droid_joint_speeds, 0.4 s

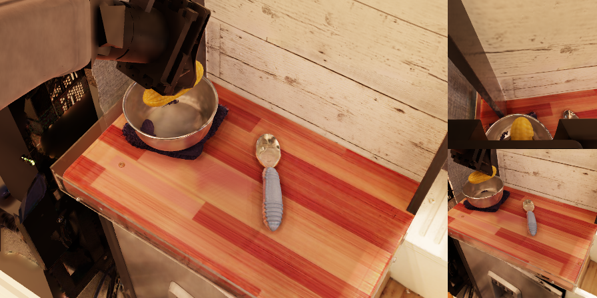R joints 27 98 65 -13 25 24, 406 145 100, 75 -10 -66, -13 -99 1, 24. Camera 43 -160 608, 49 32 -81, 55 -83 0

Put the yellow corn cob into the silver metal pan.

[-0.01, 0.08, -0.15, 0.28, -0.11, -0.12, 1.00]
